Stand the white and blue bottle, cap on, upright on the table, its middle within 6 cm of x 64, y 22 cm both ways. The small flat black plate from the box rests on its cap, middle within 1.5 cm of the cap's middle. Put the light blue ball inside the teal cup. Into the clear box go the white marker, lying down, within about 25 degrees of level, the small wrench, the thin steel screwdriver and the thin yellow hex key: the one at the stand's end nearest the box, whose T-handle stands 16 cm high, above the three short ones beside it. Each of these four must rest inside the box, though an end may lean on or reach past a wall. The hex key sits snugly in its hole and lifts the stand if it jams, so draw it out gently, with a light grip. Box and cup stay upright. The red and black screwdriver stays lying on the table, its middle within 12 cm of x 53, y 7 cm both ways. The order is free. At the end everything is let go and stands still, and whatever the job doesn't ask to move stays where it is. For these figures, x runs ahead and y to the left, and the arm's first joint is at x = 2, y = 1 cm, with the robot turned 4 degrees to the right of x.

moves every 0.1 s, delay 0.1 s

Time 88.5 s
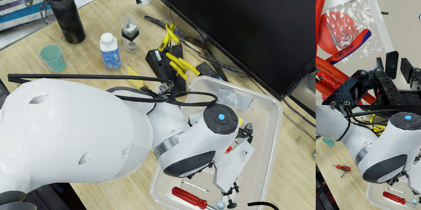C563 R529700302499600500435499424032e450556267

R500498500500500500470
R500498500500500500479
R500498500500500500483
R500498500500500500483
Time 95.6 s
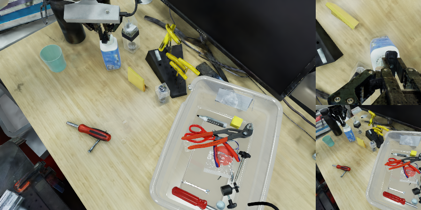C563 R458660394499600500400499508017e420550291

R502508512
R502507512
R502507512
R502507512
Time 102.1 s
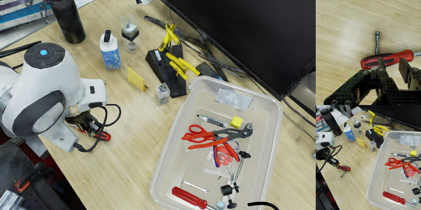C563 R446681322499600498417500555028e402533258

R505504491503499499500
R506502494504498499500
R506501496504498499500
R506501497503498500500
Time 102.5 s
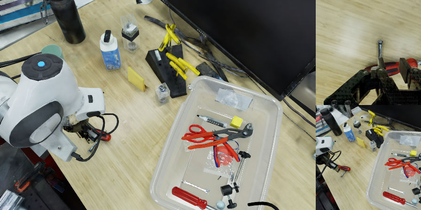C563 R445684318499600498417500556028e402533258

R506500497503499500500
R506500498503499500500
R506501498503499499500
R506499501503498499500
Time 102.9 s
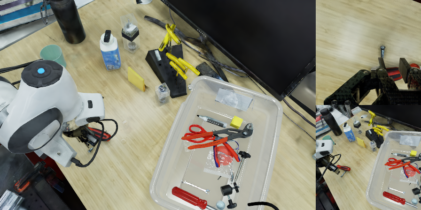C563 R445685316499600498417500556028e402532258

R507498503503498499500
R507497505503498499500
R508496506503498499500
R508496506503498499500
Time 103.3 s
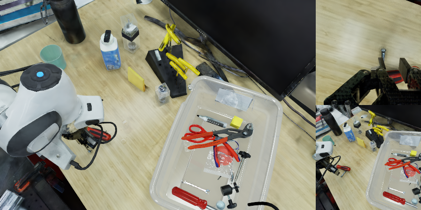C563 R445686315499600498417500556028e402532257

R508496506503498500500
R506496505503499500500
R504497504
R502498503
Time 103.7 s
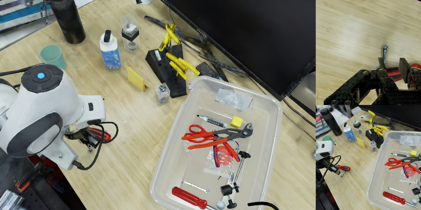C563 R446685315500600501416499555028e402532257

R501499502
hold
hold
hold
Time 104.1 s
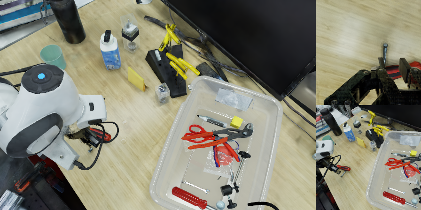C563 R447685316500600501416499555028e402532257

R501510501
R501519501500502500500
R502527500
R501533499499503501500
R500531498498503501500
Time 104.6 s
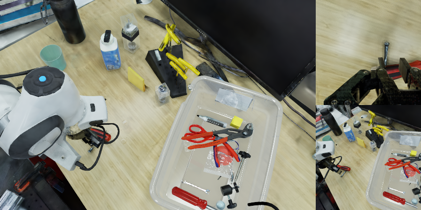C563 R448687316501600503417499555028e404533259

R499528499498502501500
R500524501
R500521503
R501519503
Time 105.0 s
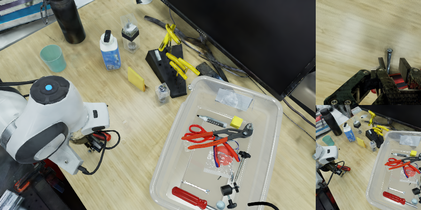C563 R447693315500600502417499556028e409535265

R500516502
R500516502
R500516502
R500516502
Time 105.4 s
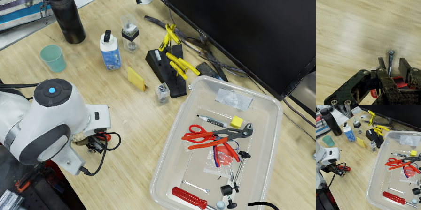C563 R448696316500600502417499556028e411536268

R499514502
R499512502
R499509502
R499508502
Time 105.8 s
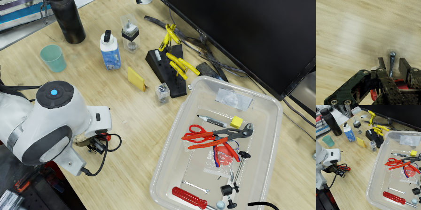C563 R448698316500600502417499556028e413537270

R499507501
R499507501
R499506501
R499505501
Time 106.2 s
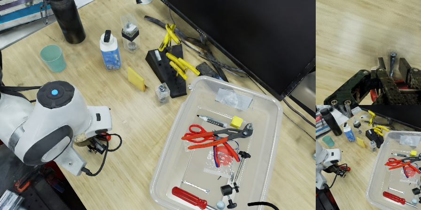C563 R448699316500600501417499556028e414538270

R499503501
hold
hold
hold
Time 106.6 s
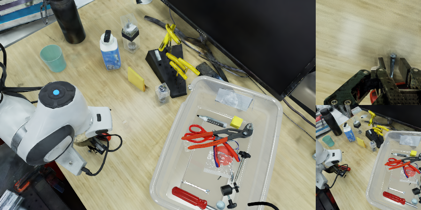C563 R448700316499600501418499557028e415538272

hold
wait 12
R500499499500500500471
R500499499500500500471
R500499499500500500475
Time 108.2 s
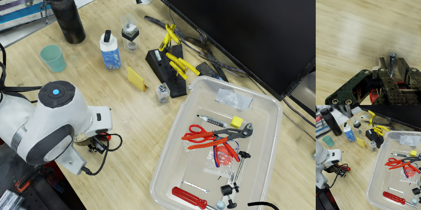C563 R448700316500600501418499557020e415538272

R499500499500500500484
R499500498500500500493
R499500499500500500493
R499500499500500500493
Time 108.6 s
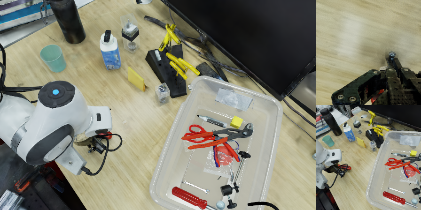C563 R448700316500600501418499557006e415538272

hold
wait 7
R499497498497500502493
R497495495494500504493
R494493490492500505493
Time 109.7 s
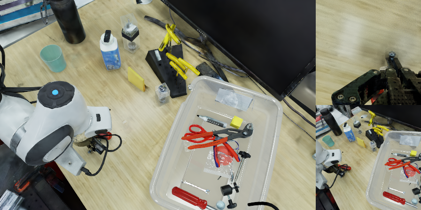C563 R447700316499600500418499557006e415538271

R493492488491500506493
R491492485492500505493
R490493482493500505493
R489491480493500504493
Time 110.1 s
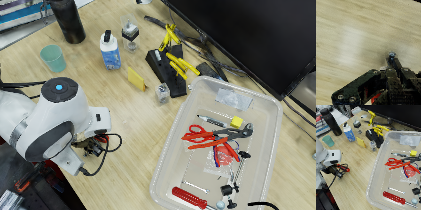C563 R444699312494600494418499557006e413537269

R489489477493500504493
R495477475495500503493
R501465474497499501493
R515449474
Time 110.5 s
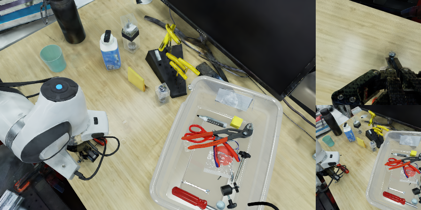C563 R442696306490599488418499558006e409535264

R525436473500496500493
R540432476501495500493
R550433479502495499493
R559440487501495499493
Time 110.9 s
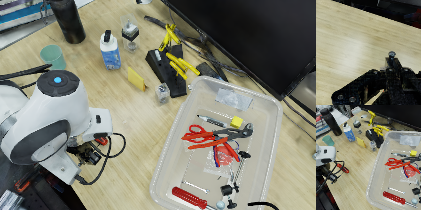C563 R448680300491599489418499557006e399532250

R565448493500496500493
R563461499499496501493
R559472502498496502493
R556480504497497503493
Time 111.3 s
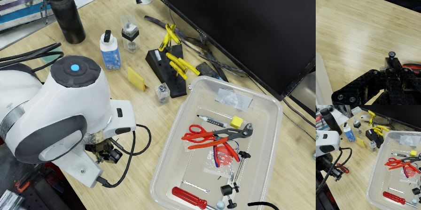C563 R465664298494599492417499556006e394531243

R543490503496497503493
R544494505496497503493
R547496506496497503493
R553494507496497503493
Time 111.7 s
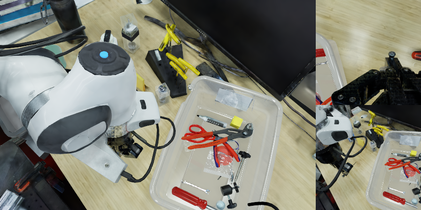C563 R476659300494600492417499555006e398531246

R545496505496497503493
R547498506496497503493
R549500507497497503493
R554500509497497503493
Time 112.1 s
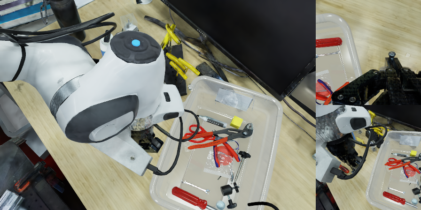C563 R488656302495600492416500555006e405532251

R545502507497497503493
R546507507497497504493
R548511507498497504493
R553512507498497504493
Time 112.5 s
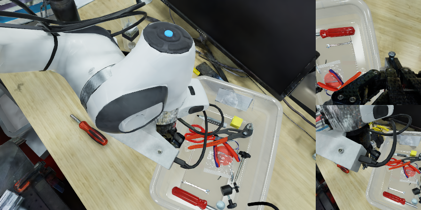C563 R499654303496599491416501554006e412534256

R545512506498498504493
R543520505499497504493
R542528503500497504493
R545534502500496504493
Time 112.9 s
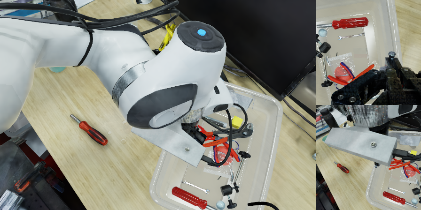C563 R511656304496599490416502554006e420537262

R539530502500497504493
R536537500501496503493
R532544498502495502493
R530551495503494501493
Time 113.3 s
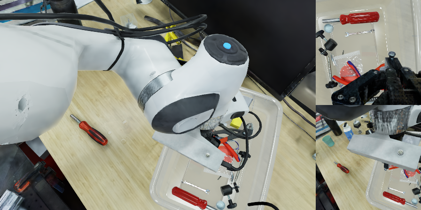C563 R519663303494599489415501552006e428541266

R525543496502495501493
R520546494502495501493
R517547493503495501493
R515549492503495501493
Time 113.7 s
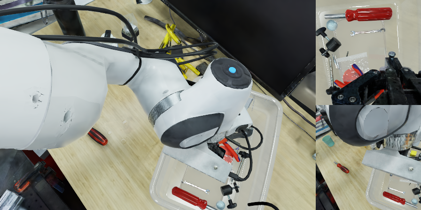C563 R524674300495599490413501549006e434545269

R511550490503495501493
R508547490503496501493
R505542492503496501493
R503533495502496502493
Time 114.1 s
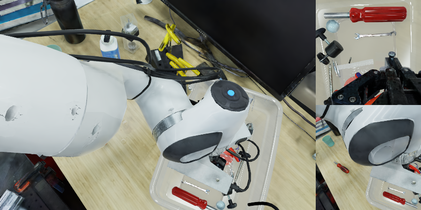C563 R526685297497600491412501547006e439549271

R502528498502497502493
R502525500502497502493
R503524500503497501493
R503523500503497501493
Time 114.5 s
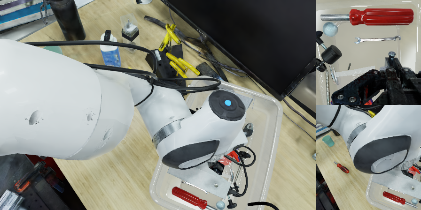C563 R526690295497600491411501546006e442551272

R502523499503498502493
R502523499502498502493
R502523500502498502493
R503522501502498502494
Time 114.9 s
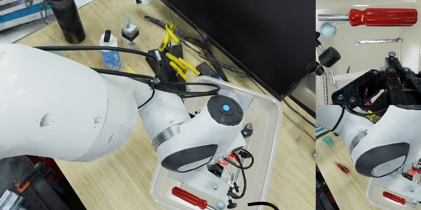C563 R526693295497600491411501545006e443553273

R503519501502498502493
R503516502502498502493
R504514502503498501493
R504513502503498501493
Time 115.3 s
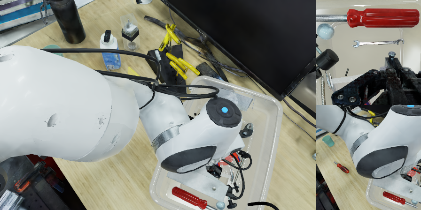C563 R526695295497600491411501545006e444554273

R504513501502498502493
R503512500
R504508501
R504504502
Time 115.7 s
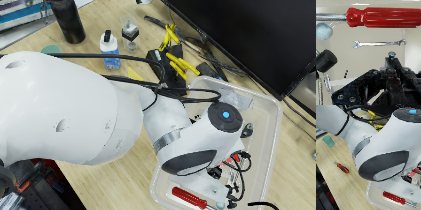C563 R526698294495600493410499544006e445555273

R502501503
R501499502
hold
R498499499
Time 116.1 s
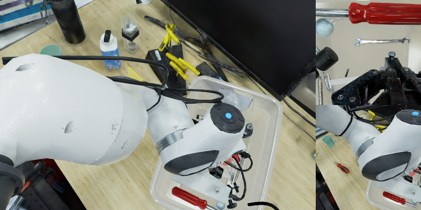C563 R527698295495600493410499544006e447556273

R498499499
R498499499
R498499499
R498499499
R498499499
R498499499
R498499499
R498499499
R498499499
R498499499
R498499499
R498499499
R498499499
R498499499500501500533
R498499499500501500533
R499499499500501500532
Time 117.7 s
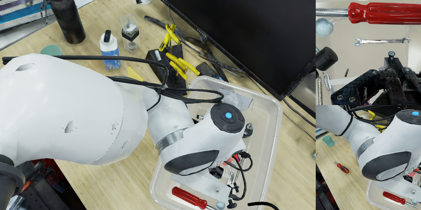C563 R527699295495600493410499544012e447556273

R500498500500501499523
R500498500500500499514
R500498500500500499505
R500498501
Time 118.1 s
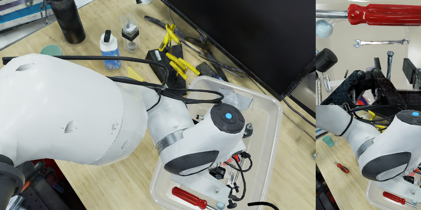C563 R527699295495600493410498544040e446556273

hold
hold
hold
hold
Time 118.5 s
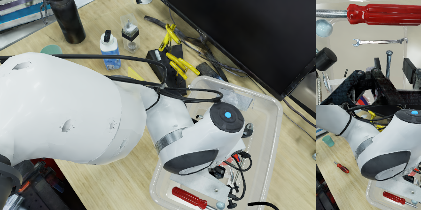C563 R527698295495600493410499544040e446556273

hold
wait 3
R502492499
R503483499499501498500
R508472495496503494500
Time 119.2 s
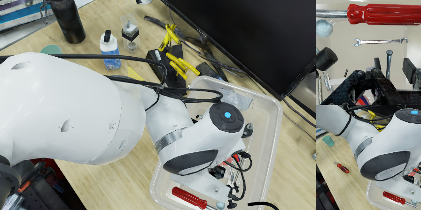C563 R527697295496600493410499544040e445555273

R510465490492504489500
R513467481489505486500
R514473475488506484500
R515483470488506485500
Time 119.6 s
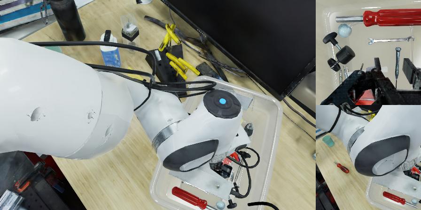C563 R531688292506599485413512548040e441551274

R514491470489505486500
R512496475492504489500
R511499480494503492500
R511499483495502493500
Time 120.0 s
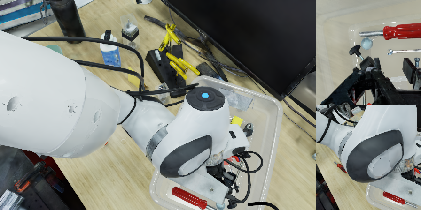C563 R535685284518595474419529550040e437550275

R512499485495501494500
R511500487495501495500
R509502492496501496500
R509503493496500497500
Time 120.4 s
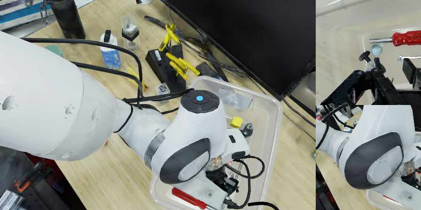C563 R536684279522593470422535551040e436549276

R510504493496500497500
R512505491496500497500
R513505490496500496500
R512505492496500497500
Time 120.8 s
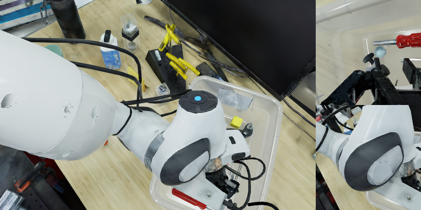C563 R537683278524592468423538552040e436549276

R510505495497499498500
R508505498497499499500
R508505499
R508504499
R508504498
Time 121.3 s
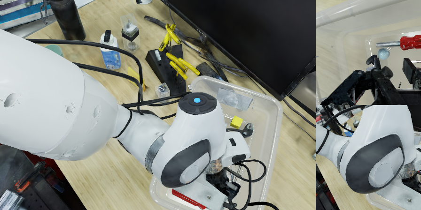C563 R538684277525591467424539552040e436550277

R508504499
R507503499
R506502500
R503500500
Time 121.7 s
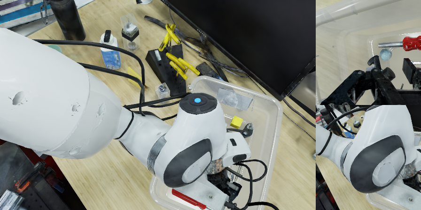C563 R539685276526590466424541550040e437551278

R501499500
hold
hold
hold
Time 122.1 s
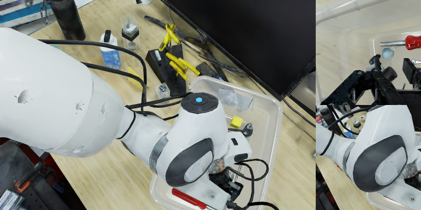C563 R540685276526590465424541550040e438552279

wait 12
R500508497
R503517494
R503517494
R507521494
R509524494
R510522496
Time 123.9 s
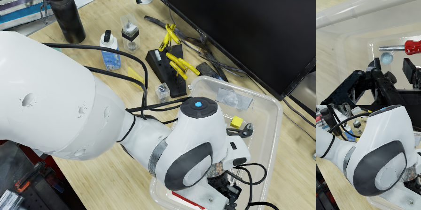C563 R539687274525590465424541550040e439552279

R510522497
R511521499
R511520500
R511518501
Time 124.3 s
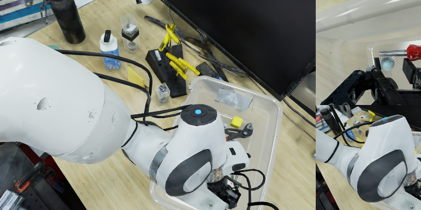C563 R540691272525590465424541550040e440554280

R512517501
R513517501
R513518501
R512517501
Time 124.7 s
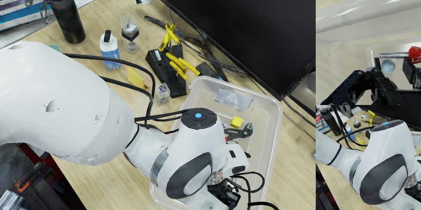C563 R540693271525590465424541550040e442556280

R511515502
R510513503
R510512503
R508510503
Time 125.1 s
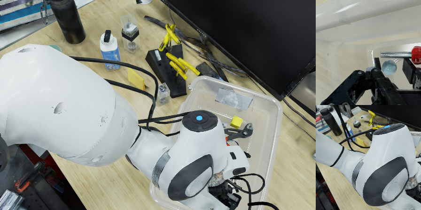C563 R541695271526590465424541550040e443557281

R506507502
R504504501
hold
hold
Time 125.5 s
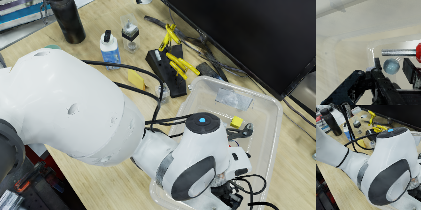C563 R543698271526590465424541551040e445560281

R499497500
R498497500
R498498499
R498498499
R498498499
R498498499
R498498499
R498498499
